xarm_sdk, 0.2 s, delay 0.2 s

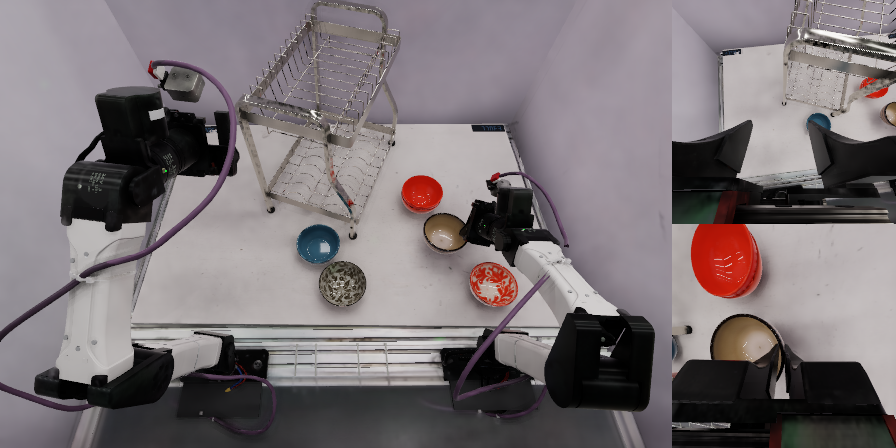R 307 -292 88, 68 11 -73, -9 -97 -22, 8. L 306 260 400, 87 -11 -49, -12 -99 0, 85. Camera -123 24 856, 51 2 -86, 0 -100 -3
right.set_servo_cartesian([306.9, -292.1, 88.4, -162.9, -40.6, -16.5])
right.set_gripper_position(77)
left.set_servo_cartesian([306.4, 260.1, 400.2, 179.8, -60.7, -6.9])
left.set_gripper_position(846)

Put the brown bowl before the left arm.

right.set_servo_cartesian([315.4, -291.5, 107.0, -161.0, -43.3, -17.8])
right.set_gripper_position(0)
left.set_servo_cartesian([306.3, 260.0, 400.0, 179.8, -60.7, -6.9])
left.set_gripper_position(850)
